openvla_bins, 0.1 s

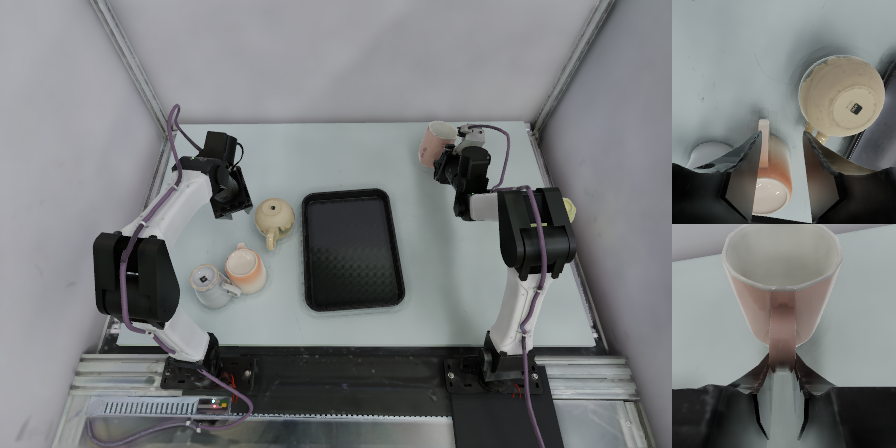R 279 -164 1094, -11 -63 77, 98 7 20, 15. L -236 -32 980, -5 11 99, 94 -32 8, 36. Camera 947, -2 -52 -86

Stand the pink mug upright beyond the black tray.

130 129 129 128 130 127 0 128 126 127 129 128 127 107
